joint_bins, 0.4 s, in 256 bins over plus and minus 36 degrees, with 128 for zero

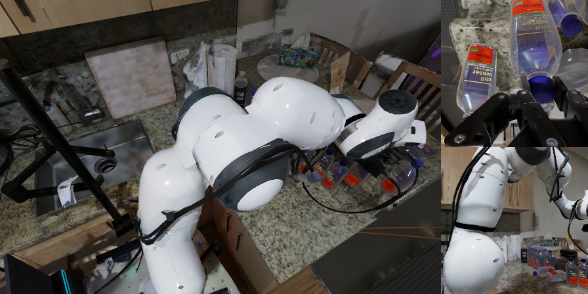R joints -10 12 -1 -112 7 153 -8, 703 -134 286, 48 -5 -88, 13 99 2, 30. Camera 0 -207 897, 38 52 -76, 80 -60 0

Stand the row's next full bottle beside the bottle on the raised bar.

128 154 126 169 128 113 129 1
